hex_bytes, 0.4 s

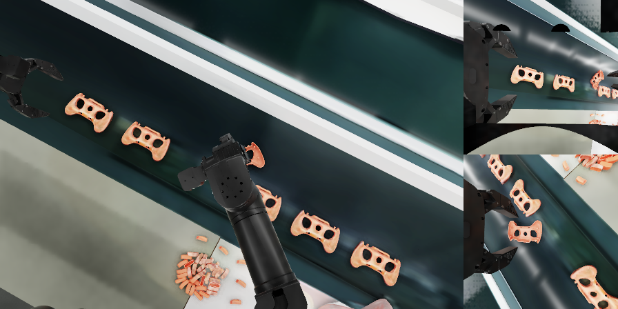R 19 968 127, 17 98 11, -41 -4 91, 84. L -510 951 305, 39 91 -11, -29 1 -96, 102. Camera 1050, 0 99 14, 100 0 0

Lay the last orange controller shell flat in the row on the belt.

82182387F8467FA7F63A68008008008008008000F2
